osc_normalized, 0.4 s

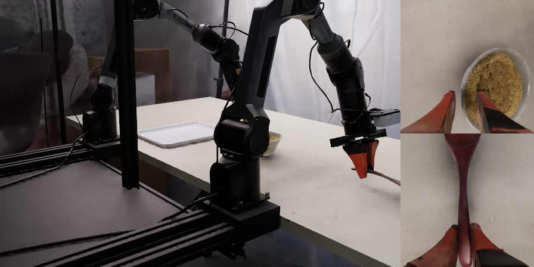R 315 -365 43, -3 -35 -94, -100 10 0, 13. L 318 8 79, 5 -47 -88, -39 -82 42, 20. Camera -560 -901 377, 59 77 -26, 79 -61 0

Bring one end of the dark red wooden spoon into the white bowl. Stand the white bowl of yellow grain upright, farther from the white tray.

[0.000, 0.000, 0.000, 0.000, 0.000, 0.000, 1.00, -0.199, 0.535, 0.188, 0.076, -0.049, 0.155, 0.49]
